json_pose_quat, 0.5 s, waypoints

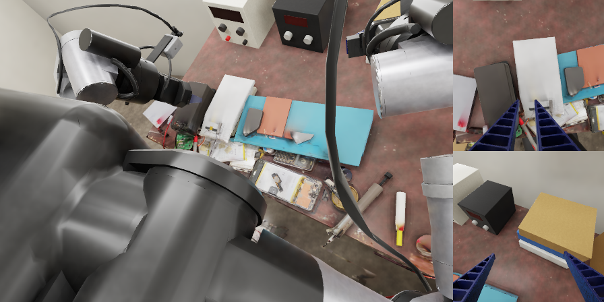R 448 -322 224, 79 21 -57, 27 -96 2, 103. L 319 83 124, 41 -17 -90, -25 -97 7, 24. Camera 16 -334 705, 28 43 -86, 32 -88 -34
{"right": {"position": [0.448, -0.322, 0.224], "rotation": [0.056, -0.876, -0.126, -0.462], "gripper": 0.103}, "left": {"position": [0.319, 0.083, 0.124], "rotation": [0.063, 0.967, -0.113, 0.219], "gripper": 0.024}}

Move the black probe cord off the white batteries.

{"left": {"position": [0.243, 0.039, 0.087], "rotation": [0.012, 0.992, -0.062, 0.113]}}
